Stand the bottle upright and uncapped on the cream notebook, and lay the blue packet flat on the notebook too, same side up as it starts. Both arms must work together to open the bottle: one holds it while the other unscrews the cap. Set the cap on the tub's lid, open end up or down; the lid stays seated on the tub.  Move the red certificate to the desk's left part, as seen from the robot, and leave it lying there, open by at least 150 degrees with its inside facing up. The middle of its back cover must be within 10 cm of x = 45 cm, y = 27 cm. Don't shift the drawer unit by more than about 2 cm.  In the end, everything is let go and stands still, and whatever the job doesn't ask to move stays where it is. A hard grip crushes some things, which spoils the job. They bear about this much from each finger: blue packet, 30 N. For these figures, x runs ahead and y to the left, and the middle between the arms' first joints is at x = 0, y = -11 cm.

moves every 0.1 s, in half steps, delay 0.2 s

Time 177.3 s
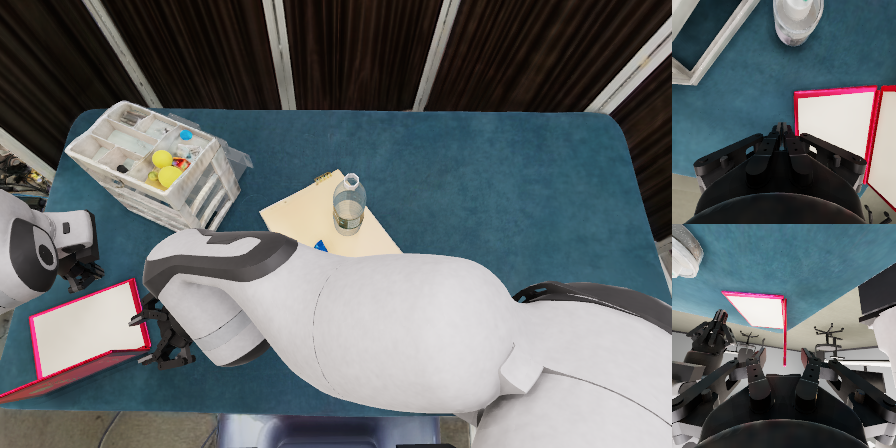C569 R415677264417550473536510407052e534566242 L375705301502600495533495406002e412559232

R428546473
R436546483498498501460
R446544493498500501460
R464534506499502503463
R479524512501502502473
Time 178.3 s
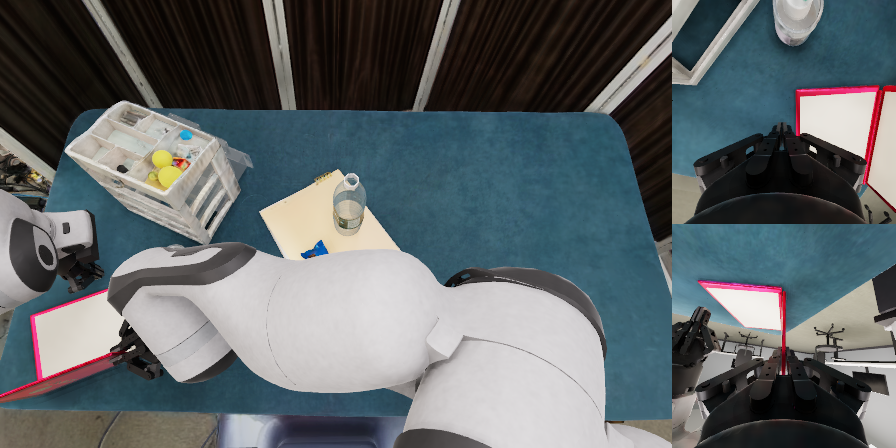C569 R403683258418550473537510407006e528573246 L375705301502600495532495406002e412559232

R498512505
R501510518
R504510532
R507510551500502500495
R511510565
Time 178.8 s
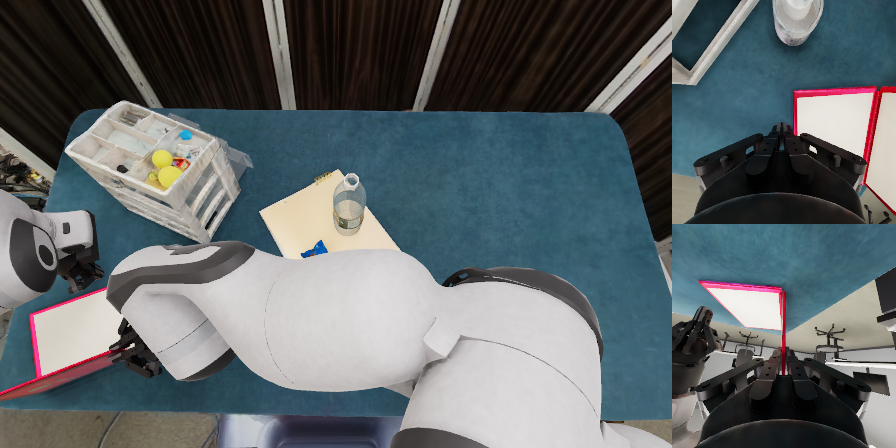C569 R402683260417550473536510407005e527573246 L375705301502600495533495406002e412559232

R513510573499502498495
R515508576496504497495
R516508574496504497495 L500512500
R515508572495504498495 L500524500
R513510561495502498495 L500530500
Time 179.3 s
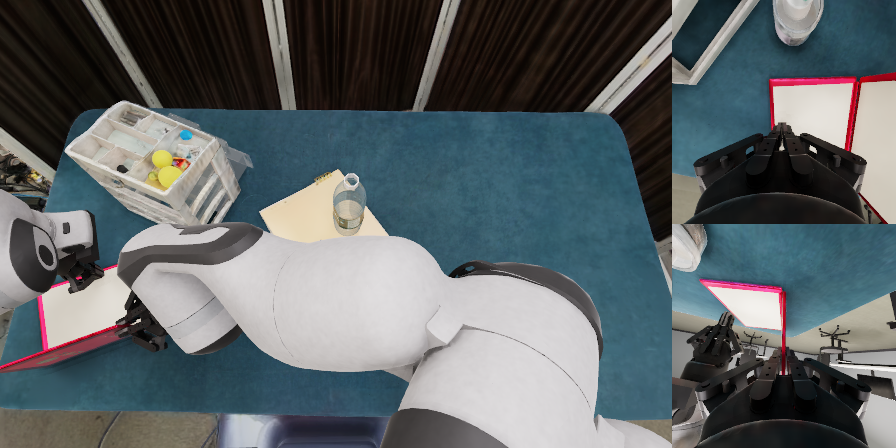C569 R403684273416550477534513407005e528575248 L375705301502600495533495406002e412559232

R513510552495502498495 L499536503
R511510533494500497495 L498538508
R509510516494500497495 L495540512
R508510507494498497495 L493534513
R508510502494498497495 L493528516
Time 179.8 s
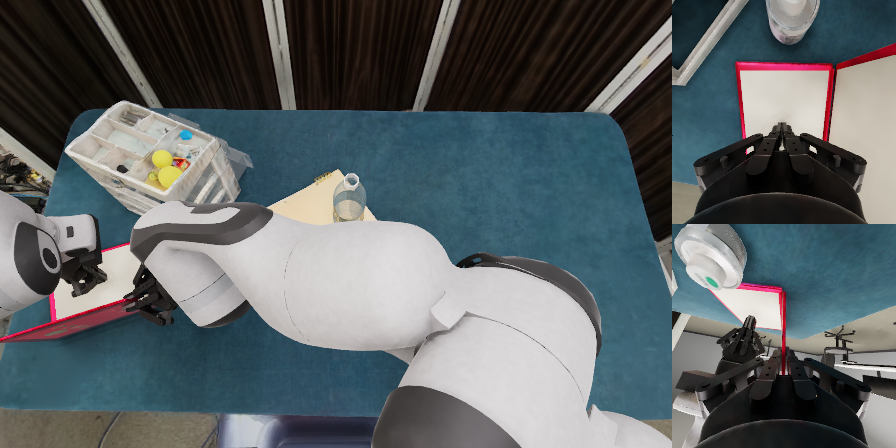C569 R404684281416549478532513406005e528577250 L376707299503600493533493406002e412560233

R510510497500498500495 L493522516
R511512491505498502495 L492518518
R515514482516498505495 L492516518
R518516474524500507495 L492516518
R522520465533500509495 L494516515
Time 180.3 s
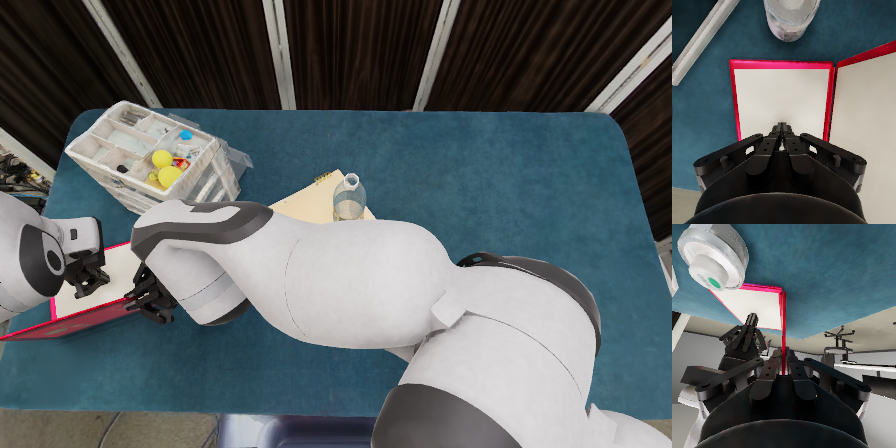C569 R404684281415549479532515406005e528577250 L376709299502600494533493406002e411561234

R525522459537500509495 L495514512
R526524456539498508495 L498514508
R528526455539498508495 L498514505
R529528457539498508495 L500514504
R529528457540498510495 L499514503
